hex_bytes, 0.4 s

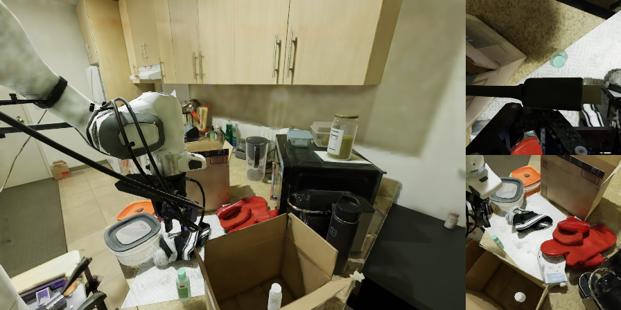R -149 367 391, 3 99 -12, -89 8 45, 52. Camera 611, 0 36 93, 100 0 0

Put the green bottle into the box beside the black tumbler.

80E86D88380380684D68E
